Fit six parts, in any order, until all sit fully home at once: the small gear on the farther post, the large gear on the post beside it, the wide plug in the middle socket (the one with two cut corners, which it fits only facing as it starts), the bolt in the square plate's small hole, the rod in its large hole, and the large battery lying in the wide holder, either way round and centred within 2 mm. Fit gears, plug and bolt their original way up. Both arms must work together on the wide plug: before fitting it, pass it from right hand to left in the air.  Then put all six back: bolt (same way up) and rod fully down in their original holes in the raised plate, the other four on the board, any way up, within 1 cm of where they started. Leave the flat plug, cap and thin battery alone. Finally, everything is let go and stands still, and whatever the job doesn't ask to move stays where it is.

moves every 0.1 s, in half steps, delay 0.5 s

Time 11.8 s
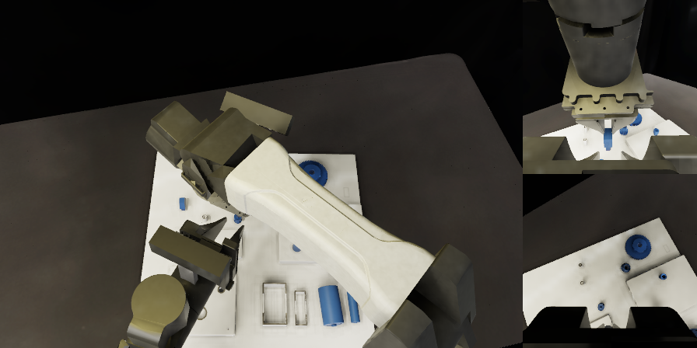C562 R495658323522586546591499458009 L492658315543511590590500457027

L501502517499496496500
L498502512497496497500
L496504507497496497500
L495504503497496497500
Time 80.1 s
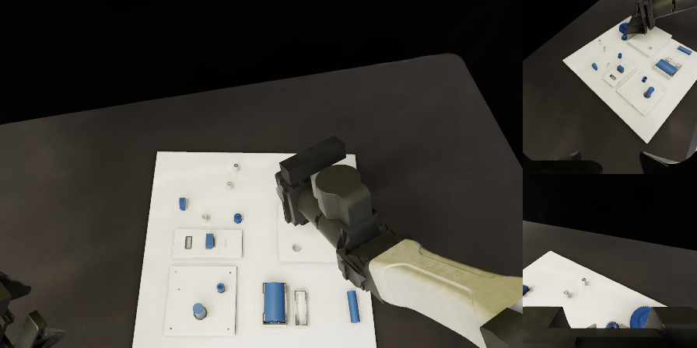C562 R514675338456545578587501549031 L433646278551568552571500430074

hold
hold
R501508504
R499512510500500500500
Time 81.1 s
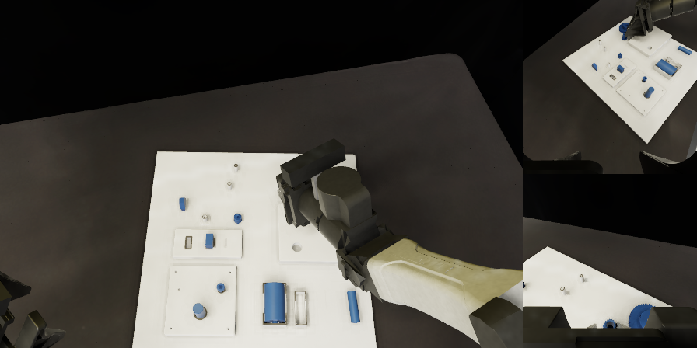C562 R514678338456546577587500550031 L433646278551568552571500430074

R494490513
R494490511
R495490509
R498492508
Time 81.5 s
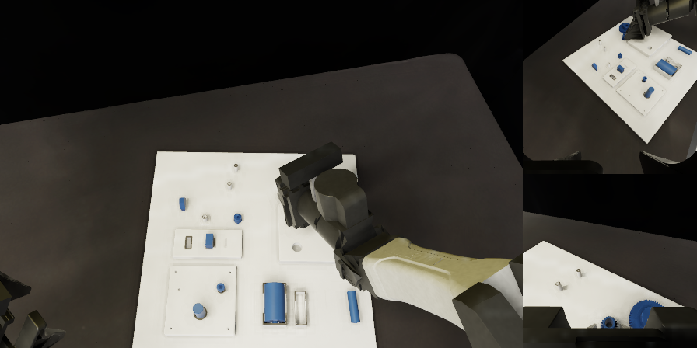C562 R514681339456546577587500550031 L433646278551568552571500430074

R498492508
R498494506
R496494505
R496494505
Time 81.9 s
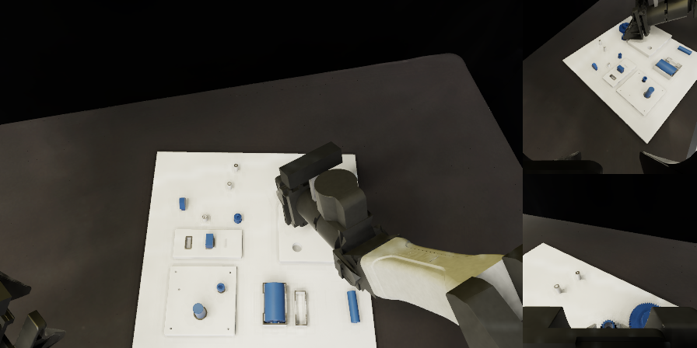C562 R513680340455544578587500550031 L433646278551568552571500430074

R496494505
R496494505
R496494505
R496494505
R496494505
R496494505
R499496504
R499498502
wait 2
R500500500500500500470
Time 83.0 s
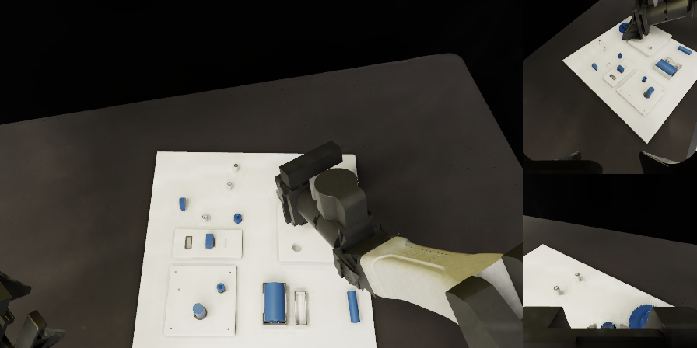C562 R513680340455544578587501550031 L433646278551568552571500430074

R500500500500500500470
R500500500500500500484
R500500500500500500488
R500500500500500500488
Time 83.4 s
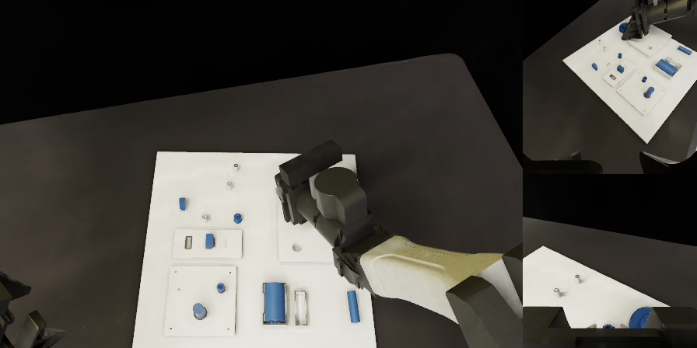C562 R513680340455543578587501550031 L433646278551568552571500430074

R500500500500500500488
R500492500
R500484500
R501468498
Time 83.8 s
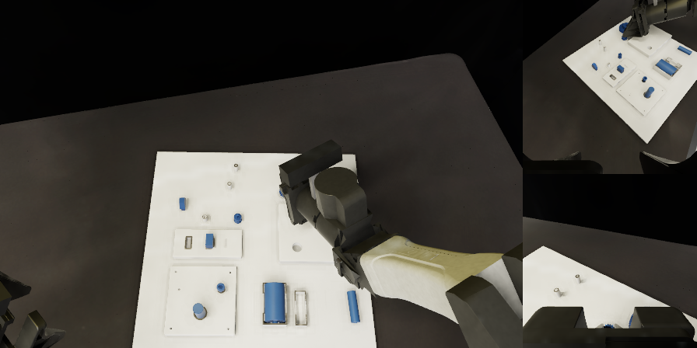C562 R513680341455543578587501550013 L433646278551568552571500430074

R501456496
R504436493
R504416493
R478422503499496497490
R453440510495494496490
R452474506491492495490
R441508500488490492490
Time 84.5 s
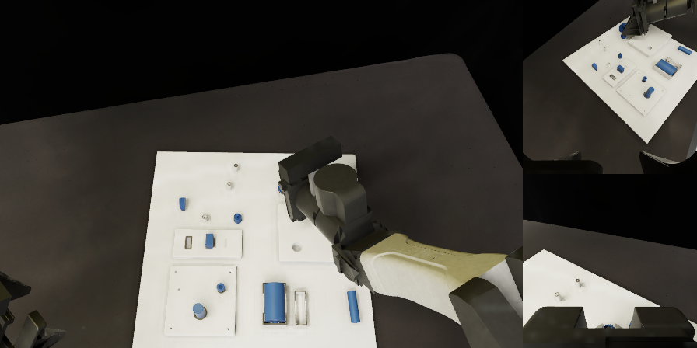C562 R512676341455543578587501550013 L433646278551568552571500430074

R439544495483490488490
R440556498481490488490
R452548493483492488490
R464538495488496492490
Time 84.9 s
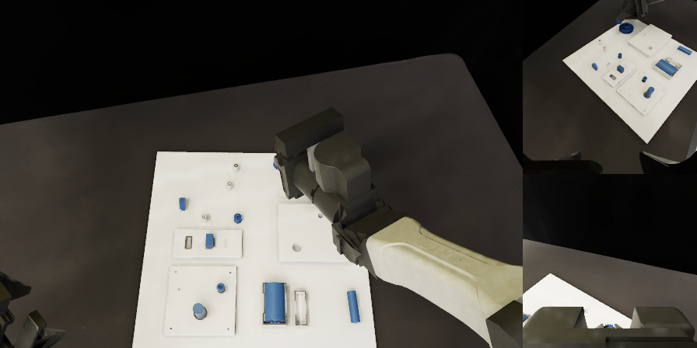C562 R507659348452535580586500551013 L433646278551568552571500430074

R472534495490496493490
R475538494490498493490
R479538493490498493490
R482536490490498493490
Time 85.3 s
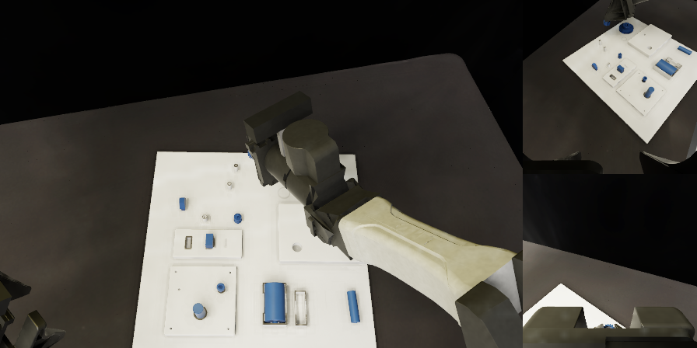C562 R496663351448539576583500556013 L433646278551568552571500430074

R487528488492498493490
R492530487492498493490
R494532486492500493490
R494536486494500494490
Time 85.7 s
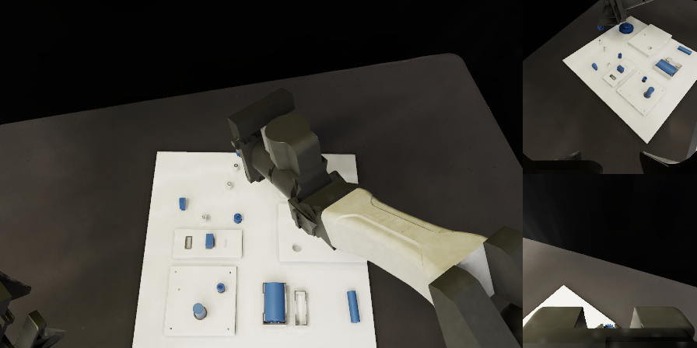C562 R492665353448540575582500557013 L433646278551568552571500430074

R494534486493500496490
R494526486495500496490
R496518486
R496514486
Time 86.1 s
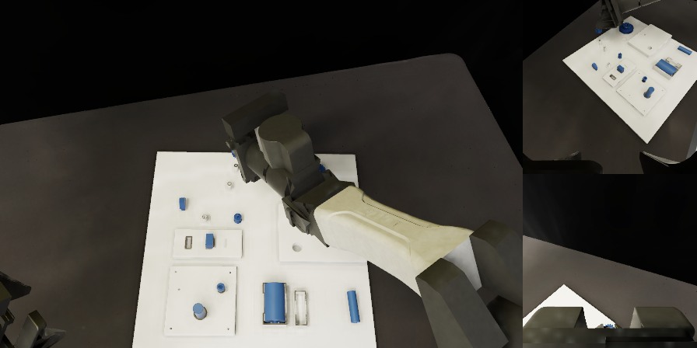C562 R491667353448541575582500557013 L433646278551568552571500430074

R496512486
R496512486
R496514486
R495514488
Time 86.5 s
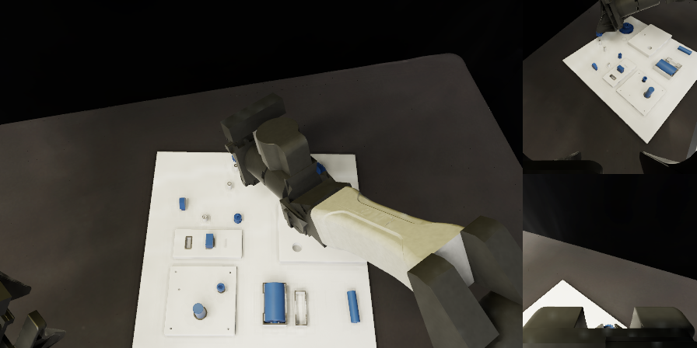C562 R491670353448543574582500557013 L433646278551568552571500430074

R499512489
R504512493
R508512496
R509510499
R506506500
R504504501
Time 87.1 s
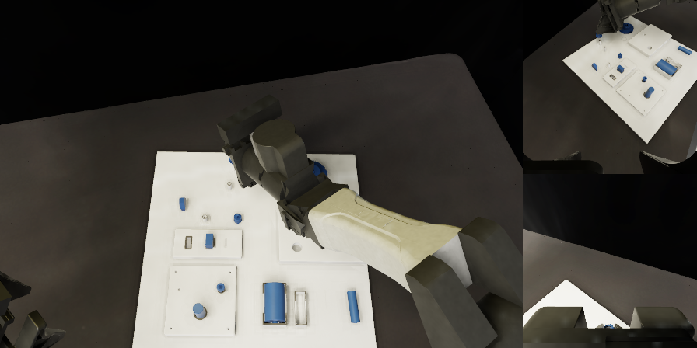C562 R489670352447543573581500559013 L433646278551568552571500430074

hold
hold
hold
R502508501
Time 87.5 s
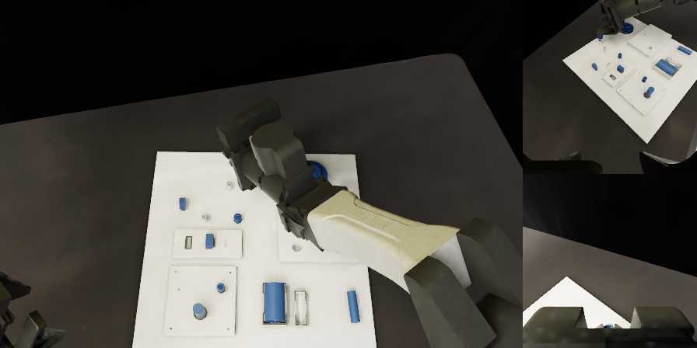C562 R490671351448544573581500558013 L433646278551568552571500430074

R501512503503498499490
R501516503
R501514503
R501510504
R499502504
R498500506
R499502504
R499504504
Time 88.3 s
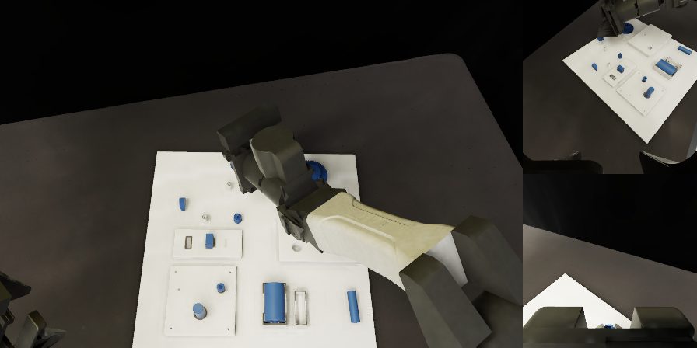C562 R490674351448545573581500558013 L433646278551568552571500430074

R499506504
R501508504
R501510503
R502508501
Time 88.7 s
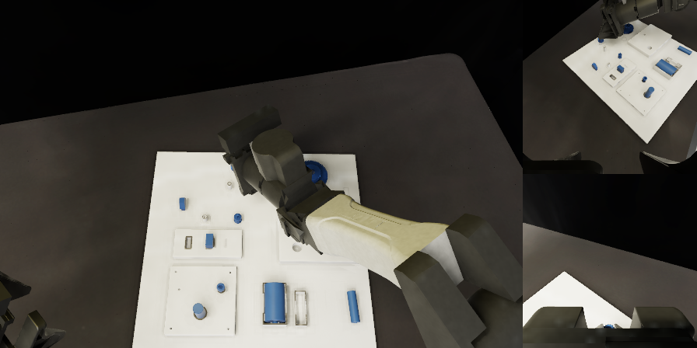C562 R490675351448544573581500558013 L433646278551568552571500430074

R502506501
R502504501
R502504501
hold
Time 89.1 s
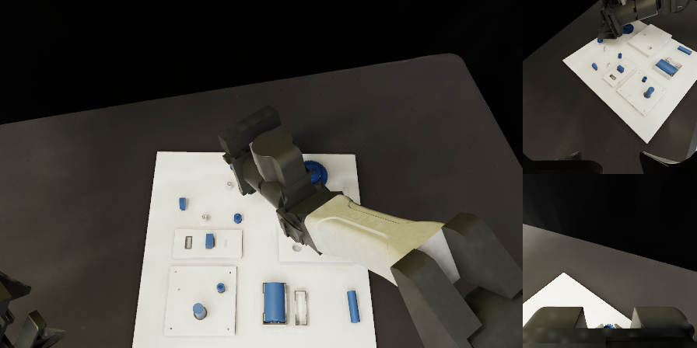C562 R490676352448543574581500558013 L433646278551568552571500430074

hold
hold
hold
hold
R498504499
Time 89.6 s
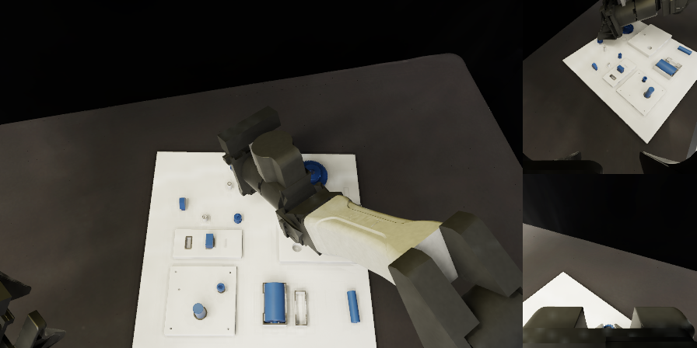C562 R490676352448543574581499558013 L433646278551568552571500430074

R497508501
R497512501
R497514501
R497510501
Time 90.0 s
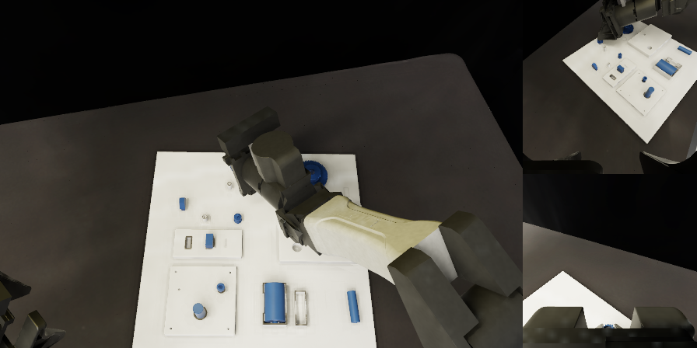C562 R490677352448543573581499558013 L433646278551568552571500430074

R497506501
R497500501499500502516
R499496502499500502516
R499494502499500502516
R497492501
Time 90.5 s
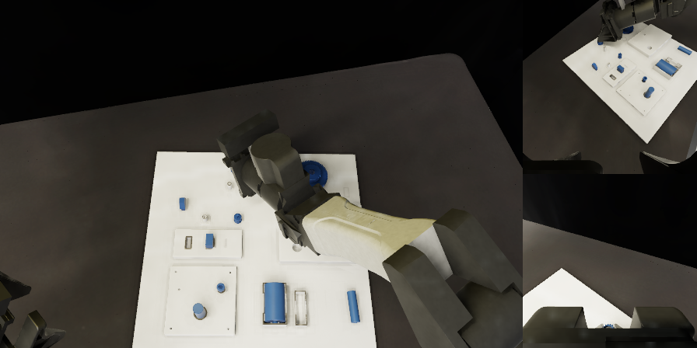C562 R490679352448544573581499558013 L433646278551568552571500430074

R499474496
R501454492
R517430486499502502500
R531406481497504501500
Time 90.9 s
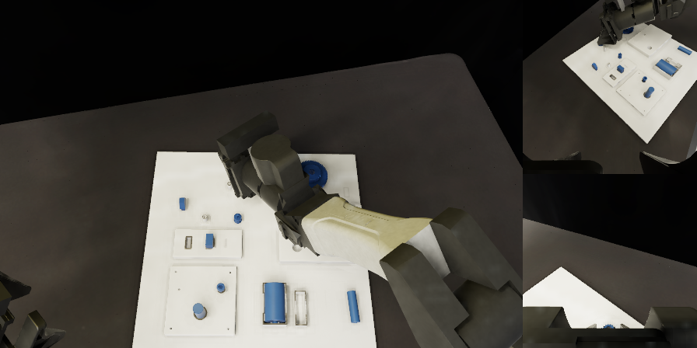C562 R490680352448544573581499558029 L433646278551568552571500430074

R557408480497510501506
R577428483497514501506
R593462484492518498500
R602492478487518496506
R598496475485518495506
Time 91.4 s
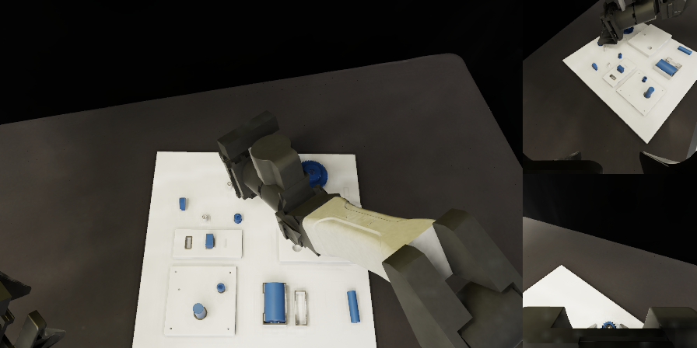C562 R491677350449546572581499558029 L433646278551568552571500430074

R594486475489518496500
R583478482492518499504
R574478486496516501500
R562484488496514501500
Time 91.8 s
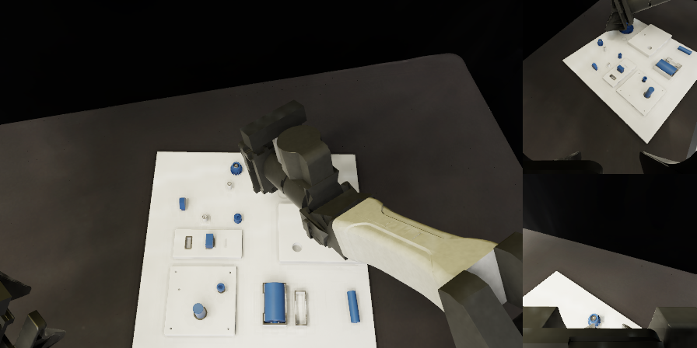C562 R505671348455547576586499552039 L433646278551568552571500430074

R552488487494512500500
R537484489496508501500
R525484493497506501500
R516486497
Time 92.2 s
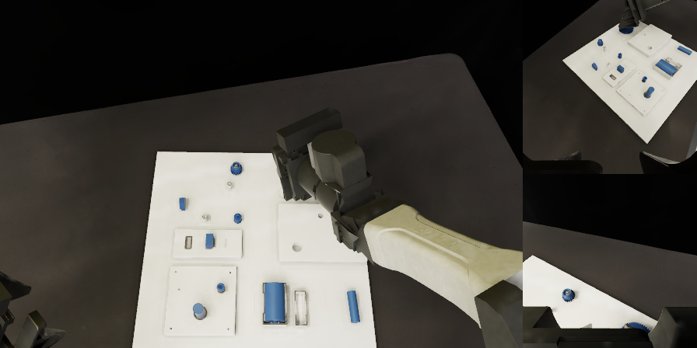C562 R517672347462551577589499545044 L433646278551568552571500430074

R511490499
R509494499
R508498502499504504500
R507502504
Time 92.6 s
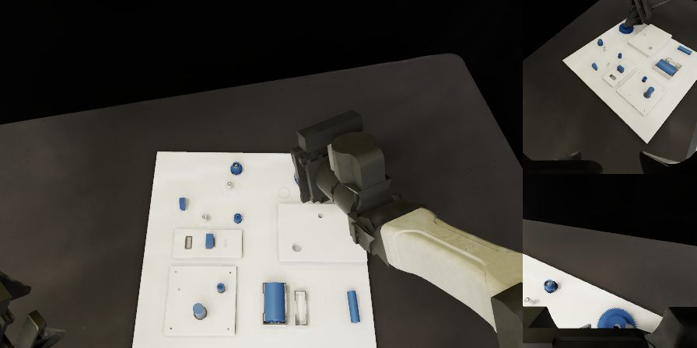C562 R524674346466554577591499541044 L433646278551568552571500430074

R506502508
R505502506
R501498504
R501492504
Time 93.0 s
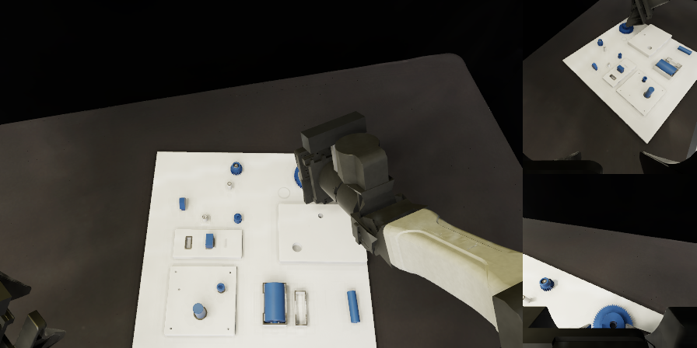C562 R525675346467555577592499540044 L433646278551568552571500430074

R498490506
R498490506
R498490506
R499492504
